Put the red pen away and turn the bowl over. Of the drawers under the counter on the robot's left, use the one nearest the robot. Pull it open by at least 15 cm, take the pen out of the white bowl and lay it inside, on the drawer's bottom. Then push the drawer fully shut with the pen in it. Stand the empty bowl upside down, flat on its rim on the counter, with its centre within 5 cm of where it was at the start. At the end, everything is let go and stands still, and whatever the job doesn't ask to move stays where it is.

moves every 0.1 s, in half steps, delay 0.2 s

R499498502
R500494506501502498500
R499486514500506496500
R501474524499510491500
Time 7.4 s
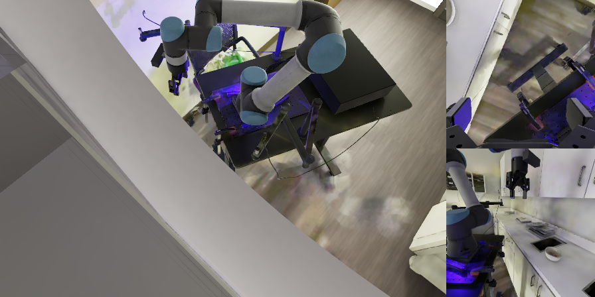C564 R461741438497600501531500595085

R501464535500514489500
R504452545500518485500
R507440554498522482500
R512428563497526480500
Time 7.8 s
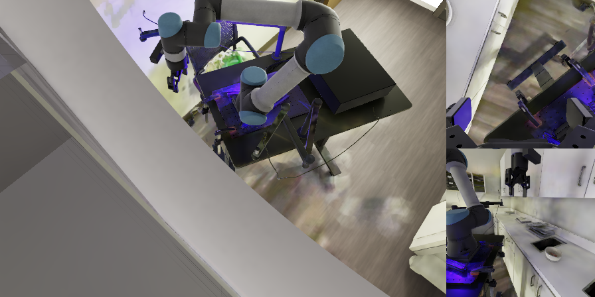C564 R461738440499600501535500594085

R517416571496530477500
R526406577495534474500
R533396580492536471500
R543386581491540468500
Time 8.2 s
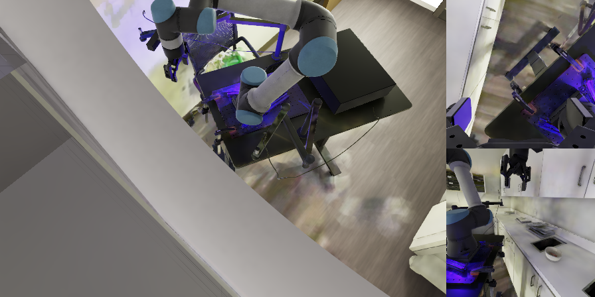C564 R462729447507600500544497590085

R552376581490542466500
R564368579488544465500
R575360572486546464500
R584354565483548466500
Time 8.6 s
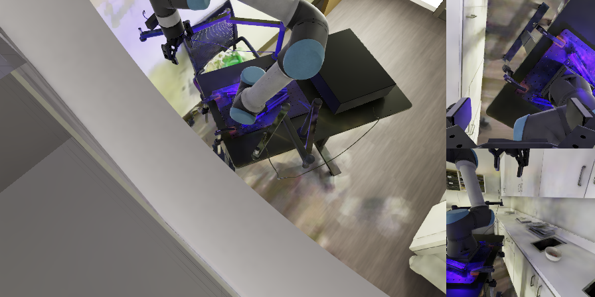C564 R466716457518598494557494582085

R593350554482550465500
R600346541478552463500
R606342526475554465500
R609340513473554466500
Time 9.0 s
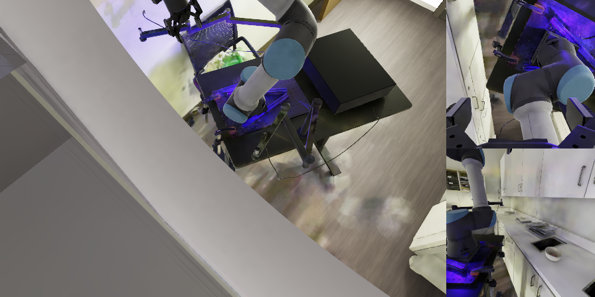C564 R475699465530594484571490570085

R611338496470556467500
R611338481469556469500
R606340464467556470500
R600342449466554472500
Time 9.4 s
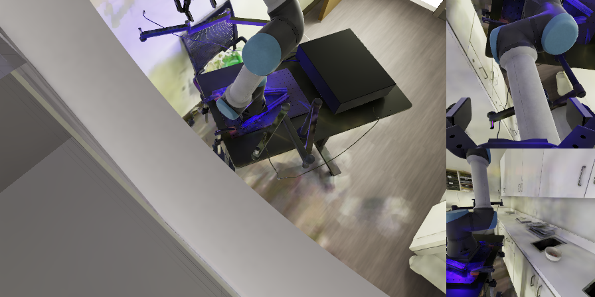C564 R488680468537587467583485554085

R590346434463554473500
R578350421463554475500
R567356412462554477500
R552362405463552479500
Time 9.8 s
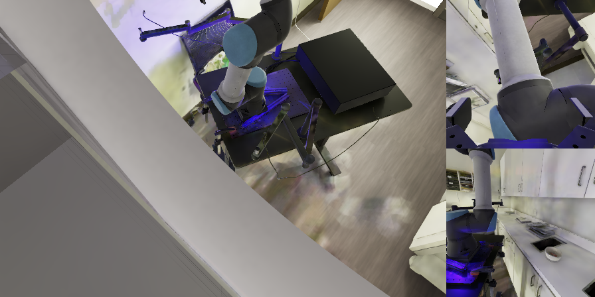C564 R501660463537576447591481536085

R539370399462552483500
R526378396463550485500
R513384396464548488500
R501392397465546491500
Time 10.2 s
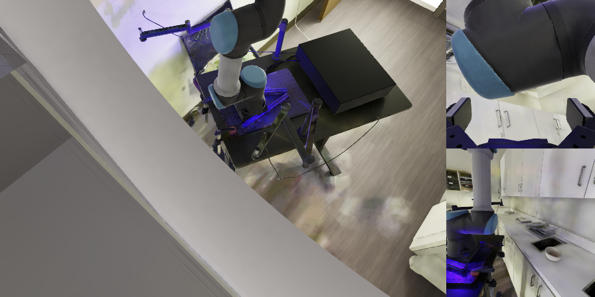C564 R508644452530564429595477519085

R489400401467544491500
R481410407466542493500
R473418414468538494500
R469428421471536497500
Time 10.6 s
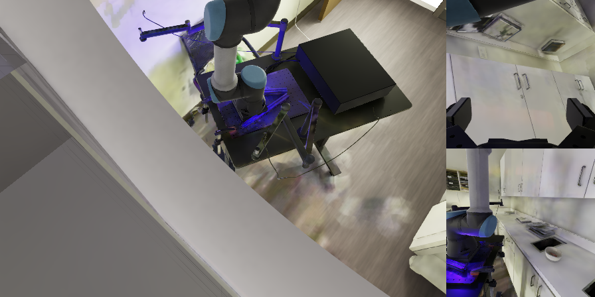C564 R509631439517552416596474504085

R465436430473532498500
R465444441477528499500
R466452450478524500500
R469460460483520500500
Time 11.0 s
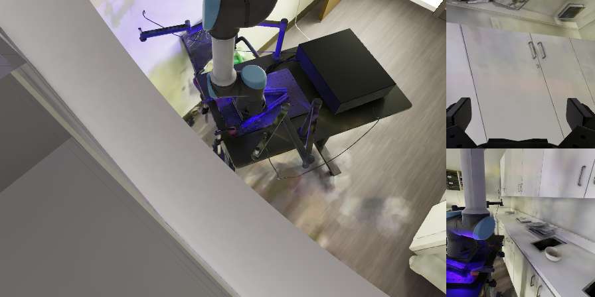C564 R506622429505541409596472492085

R474470468485516500500
R480478479489512500500
R487486489494508500500
R492490493496504500500
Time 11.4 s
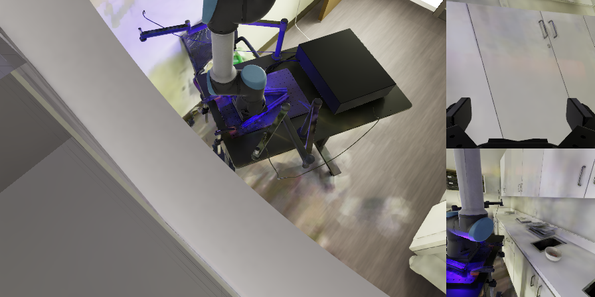C564 R502617424497535406595471486085

R497494497
R498496499
hold
hold
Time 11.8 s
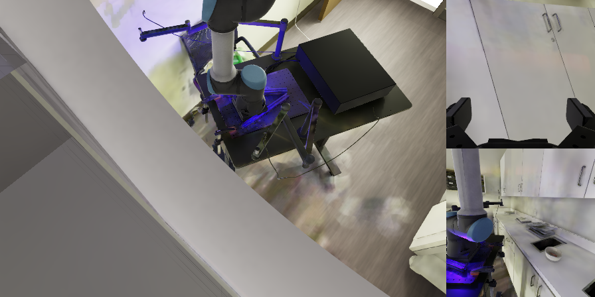C564 R501616422494533406594471484085

hold
hold
hold
hold
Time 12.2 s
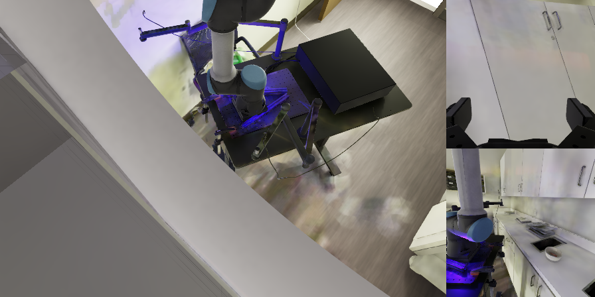C564 R501616423494532405594471484085

R500506494504500500500
R496520477511502498500
R490542453525504497500
R483570427541508495500
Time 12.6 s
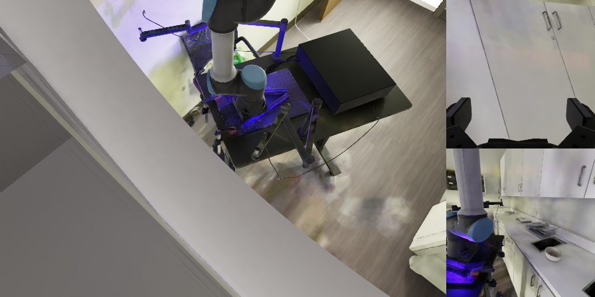C564 R501616422494533406594471484085

R477604401559510493500
R468638380576512493500
R459670368592516491500
R452702365605518490500
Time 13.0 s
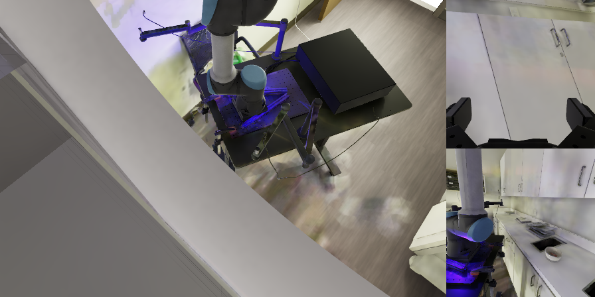C564 R499623415493546412593472478085

R444728373619522487500
R457684408594518490500
R453696423603518489500
R448708441612520488500
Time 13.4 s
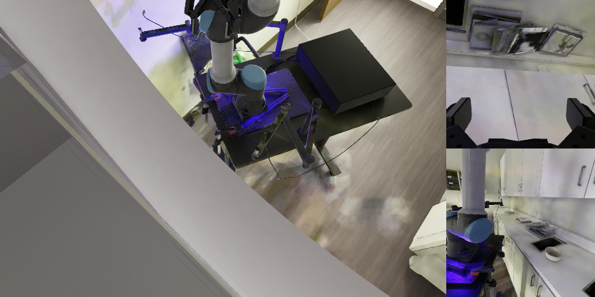C564 R494645398490578438590481461085

R443732454630522486500
R437746473643522485500
R438748495654522485500
R440736517659522483500
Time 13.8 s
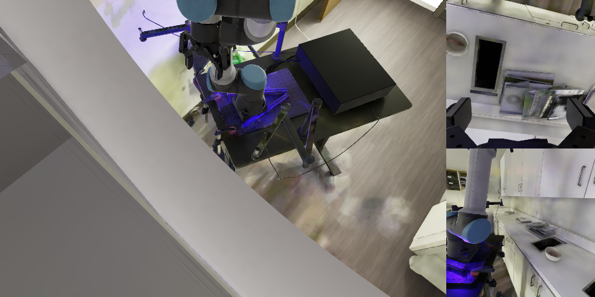C564 R488670389491598480586498449085

R440718537660520481500
R446696550660518481500
R449672559656516480500
R452648563652514478500
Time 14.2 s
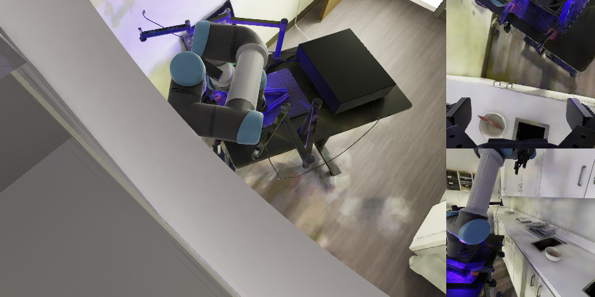C564 R481699390498590544582526449085

R454626562644512477500
R458608557636510476500
R462590552625508476500
R465576544613506475500
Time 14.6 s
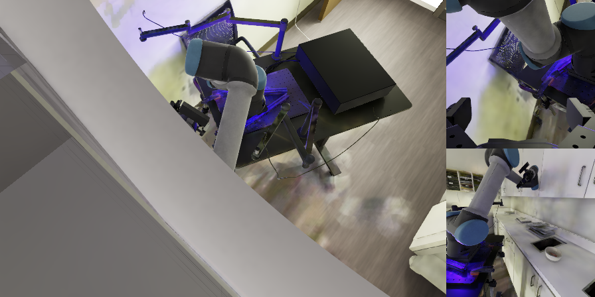C564 R475718396509546588583546468085

R470562538599504477500
R473550530585502480500
R478538524567502483500
R485528518550502487500
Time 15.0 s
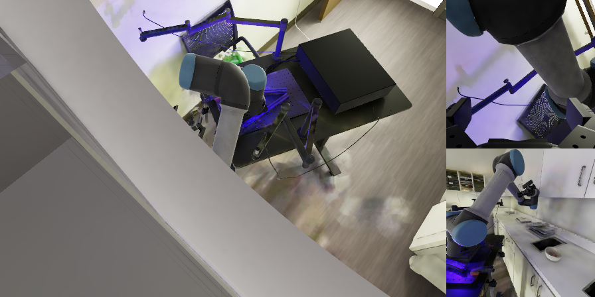C564 R471728402513499599587548489085

R489518511531502493500
R494510509519502497500
R496506505510500497500
R498504506
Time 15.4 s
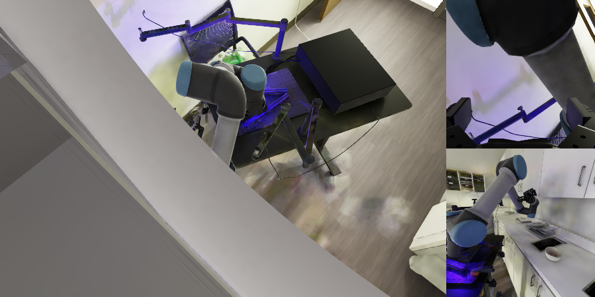C564 R469732404513476596589545499085

R499502504
hold
hold
hold
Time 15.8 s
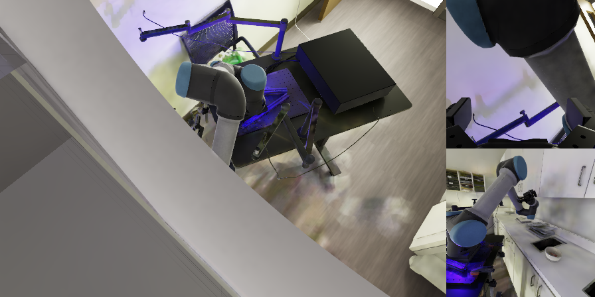C564 R469732404512473595590544501085

hold
R499504497
R495512485495498502500
R490528470489496506500
R484548448483494511500
R476570428477490515500
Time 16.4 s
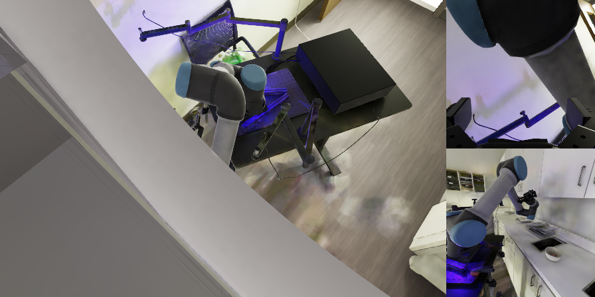C564 R469733404512473595590544501085

R472592407471488519500
R469612391466486521500
R466632377460484525500
R466650368455482527500
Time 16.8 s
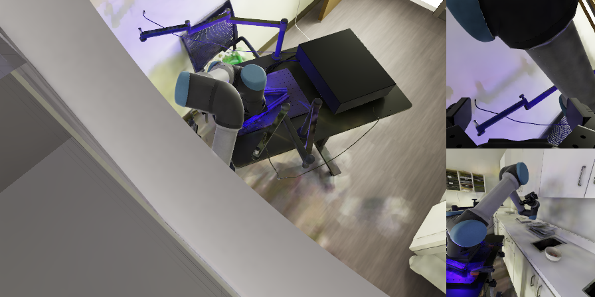C564 R466740397511481598588548500085

R466664362452482530500
R467676358449482532500
R471686360446482533500
R474690363446482533500
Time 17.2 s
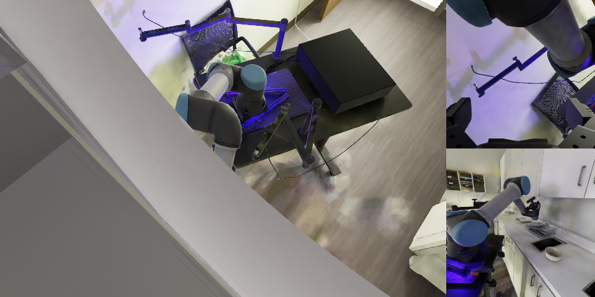C564 R462757382505499600582557497085

R478692369446484533500
R482688377447484531500
R486682387449486532500
R490672399450488528500
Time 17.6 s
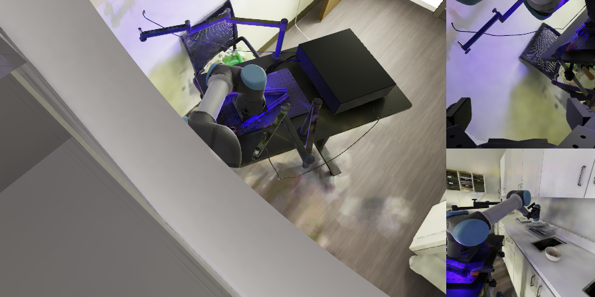C564 R458779365496521598574566489085

R493658414453490527500
R497640426458492524500
R498618439464494520500
R499594452472494517500
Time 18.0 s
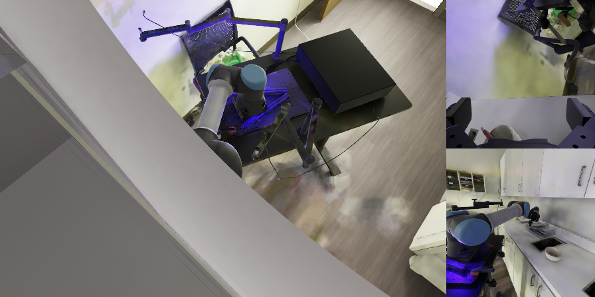C564 R456800353488539591567571479085

R500568466479496511500
R502544477486498508500
R503526486491498505500
R504514491495498502500
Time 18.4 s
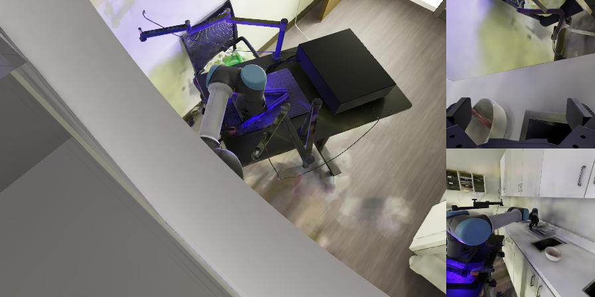C564 R456812347483549586562573471085

R502506494
R502504494
R502502494
R503500497
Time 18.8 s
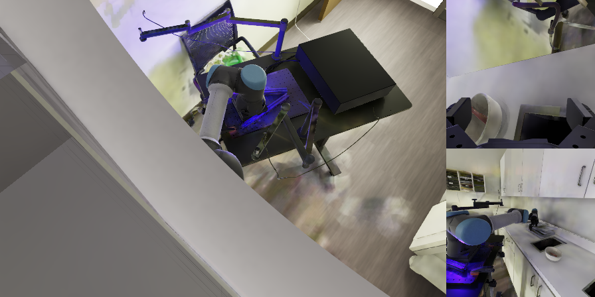C564 R456814346482550584562573470085

hold
hold
hold
R500496500
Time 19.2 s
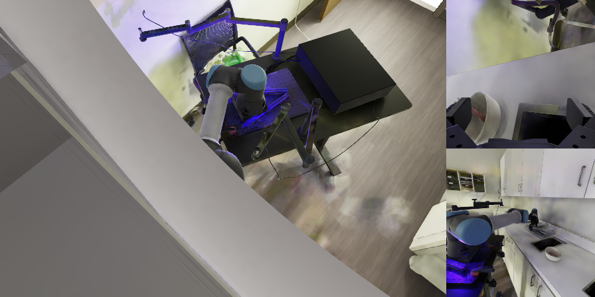C564 R456815346481551584562573470085

R498494499
R498496499
R498496499
hold
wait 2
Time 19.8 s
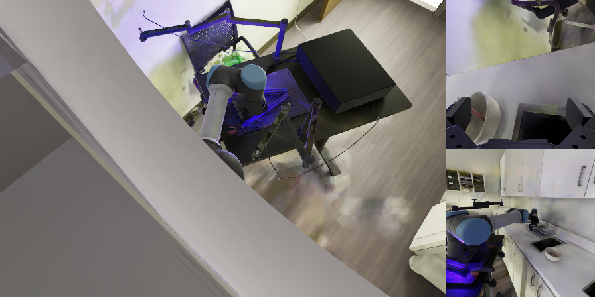C564 R456815346481551584562573470085

R509502493500498500500
R541510473504488501500
R591520443505472504500
R652536413510452506500
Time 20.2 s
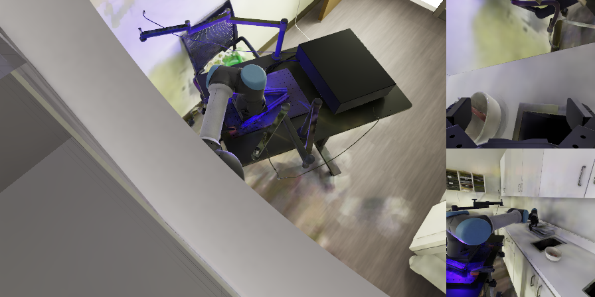C564 R456814346481551584562573470085

R718550388514434508500
R688546408512444507500
R734556402514432508500
R777564407515420510500
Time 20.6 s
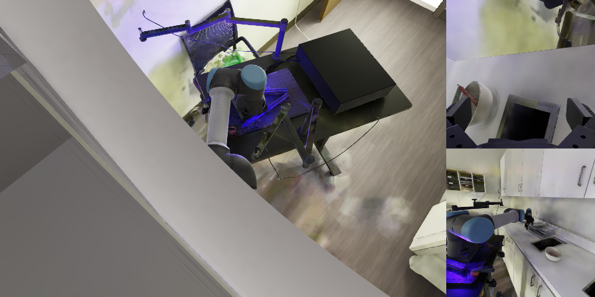C564 R471817336466548581564574482085

R730554429513434510500
R778562433515422512500
R710548458512442509500
R756556467513430511500
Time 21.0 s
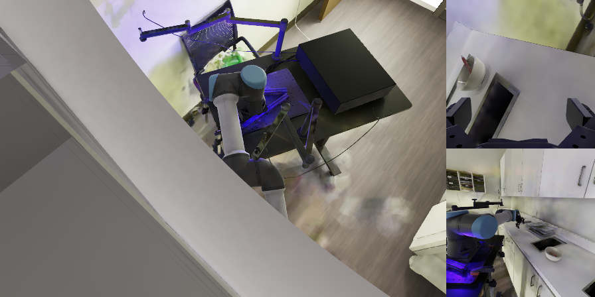C564 R500822325443543570564577505085

R695546480509448510500
R742552490510434513500
R775558505509426514500
R726550509508438512500
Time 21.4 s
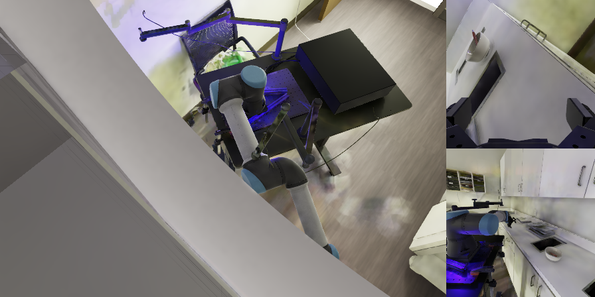C564 R528827319425538554557579524085

R744554525508434512500
R733552535508436512500
R718550542506440511500
R675542541505452510500
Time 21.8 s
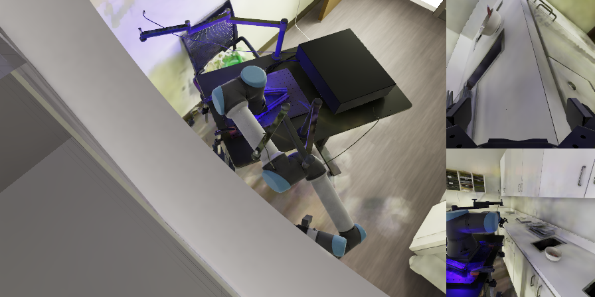C564 R557832320411532532544580540085

R619534531503466508500
R570526523502480505500
R535520514503490503500
R515516510
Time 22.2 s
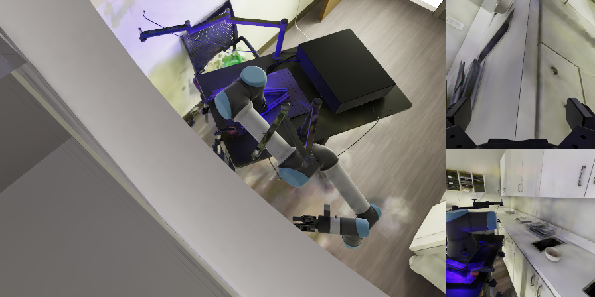C564 R579836323405529514532581550085

R506514507
R502512505
R500510504
R499506504
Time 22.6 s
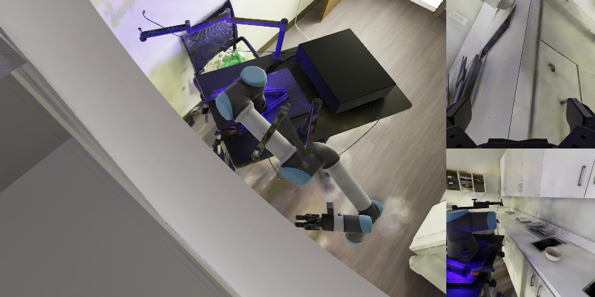C564 R582837324405528511530581551085

R499504502
hold
hold
hold
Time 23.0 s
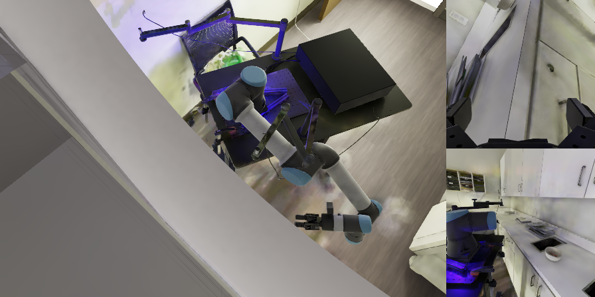C564 R582838325404527511529581552085

hold
R494508498496498499500
R481540499493496497500
R462582498484490496500
R438626499477484493500
R418664502469480490500
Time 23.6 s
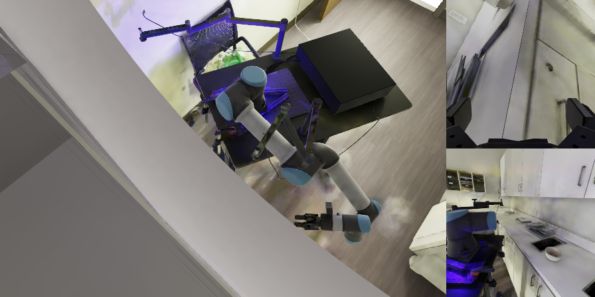C564 R581840325404528510529581551085

R398688507463476490500
R389694515461476489500
R387682520461478489500
R397654522465480491500
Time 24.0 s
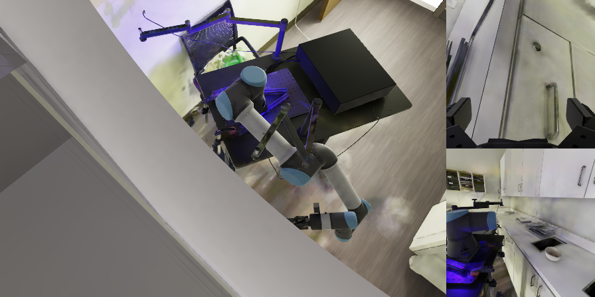C564 R573858325405532499528585544085

R417616519472484494500
R443574514482490497500
R464544510490494498500
R481522505494498500500
